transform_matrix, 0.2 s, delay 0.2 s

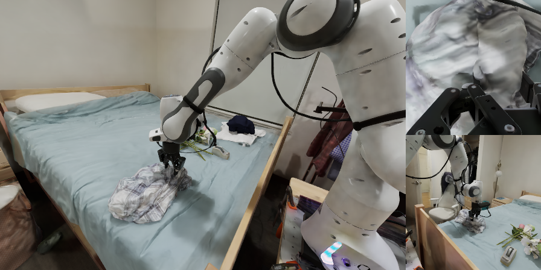R 598 73 82, -1 -1 -100, -99 -10 1, 49. Camera 192 477 537, 48 -77 -42, -82 -57 10
matrix: 0.100 -0.995 -0.009 0.598 -0.995 -0.100 -0.005 0.073 0.004 0.009 -1.000 0.082; gripper: 0.049

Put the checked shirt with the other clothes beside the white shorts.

matrix: 0.082 -0.997 -0.003 0.597 -0.997 -0.082 -0.001 0.075 0.001 0.003 -1.000 0.166; gripper: 0.010
